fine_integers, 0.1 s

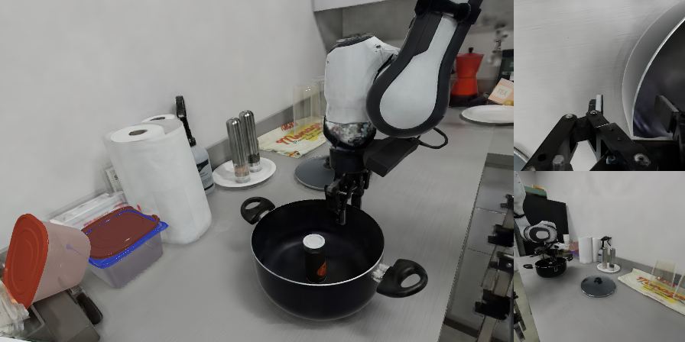R 469 94 85, 0 1 -100, 14 99 1, 60. Camera 257 599 469, 60 -67 -44, -78 -61 -13
46937,9432,8461,2248,31318,102,5971

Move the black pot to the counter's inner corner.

46805,9315,8661,2105,31275,5,6040
